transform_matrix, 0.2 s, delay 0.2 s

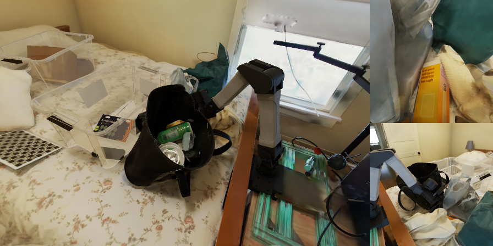R 354 -228 72, 34 -75 -57, -77 -57 29, 69. Camera 132 553 677, 31 -71 -63, -90 -44 6
matrix: 0.539 -0.770 0.342 0.354 -0.340 -0.570 -0.748 -0.228 0.770 0.287 -0.570 0.072; gripper: 0.069

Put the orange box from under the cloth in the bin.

matrix: 0.552 -0.757 0.351 0.355 -0.342 -0.588 -0.733 -0.226 0.761 0.284 -0.583 0.068; gripper: 0.068
